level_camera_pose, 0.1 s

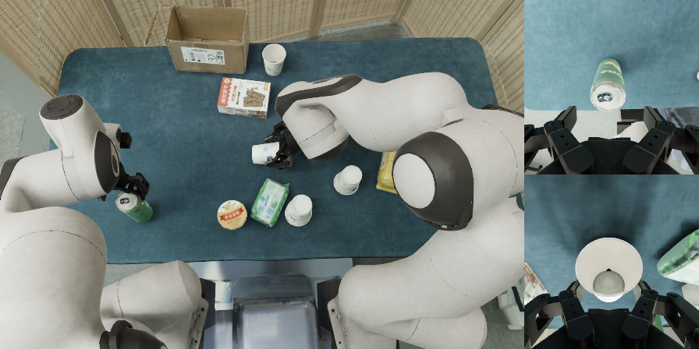R 21 1012 403, -61 79 0, 0 -1 -100, 63. L -336 879 232, -1 98 -22, 100 0 -2, 85. Camera 1063, 0 95 31, 100 0 0
R505753351439579500500499400063 L416720308499598478600500498085

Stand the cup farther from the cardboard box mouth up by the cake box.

R505754351439579500500499400064
